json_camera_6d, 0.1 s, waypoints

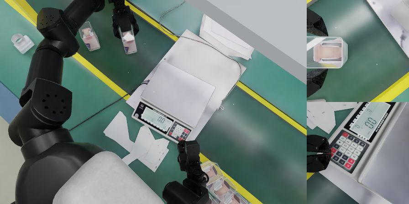R 137 190 929, -6 -37 93, 99 -10 2, 0. L -132 -338 1015, 4 38 92, -97 24 -5, 66. Camera 1008, 0 -22 -98
{"right": {"position": [0.137, 0.190, 0.929], "rotation": [-0.088, -0.922, -0.378, 0.994, -0.104, 0.023], "gripper": 0.000}, "left": {"position": [-0.132, -0.338, 1.015], "rotation": [0.245, 0.893, -0.377, -0.969, 0.242, -0.055], "gripper": 0.066}}

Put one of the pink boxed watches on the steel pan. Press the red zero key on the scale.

{"right": {"position": [0.139, 0.189, 0.933], "rotation": [-0.085, -0.922, -0.378, 0.995, -0.100, 0.021], "gripper": 0.000}, "left": {"position": [-0.131, -0.339, 1.015], "rotation": [0.248, 0.893, -0.375, -0.968, 0.245, -0.058], "gripper": 0.040}}
